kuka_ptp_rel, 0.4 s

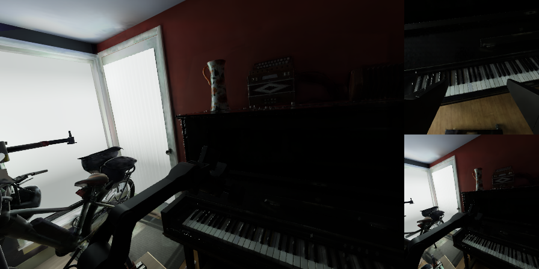R joints 0 69 73 -45 1 1, 347 0 280, 76 -1 -65, -1 -100 0, 86. Camera -120 -323 630, 73 66 -20, 65 -75 -10

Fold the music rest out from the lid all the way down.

PTP_REL {A1 -2.46, A2 12.77, A3 10.17, A4 2.91, A5 -4.15, A6 -2.93}
